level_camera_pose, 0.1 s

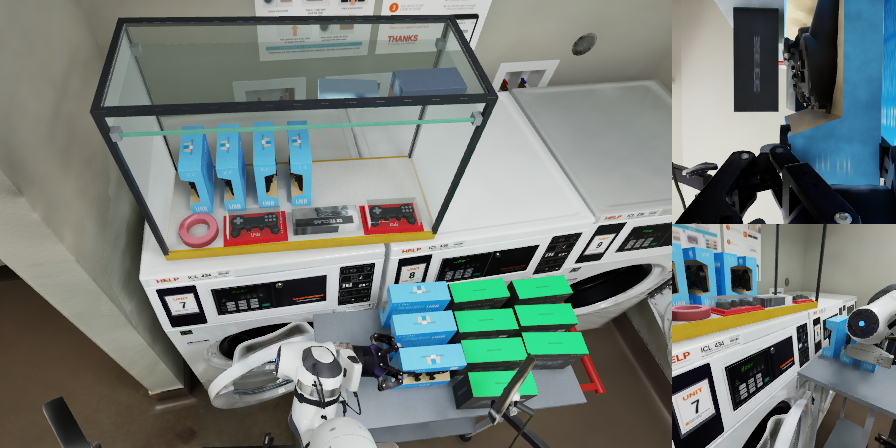R 258 1066 338, 95 30 10, -11 0 99, 55. Camera 1028, 5 81 58, 100 -7 0
R565767335595530510489500599055

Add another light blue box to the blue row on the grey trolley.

R565767335595530511489500599071
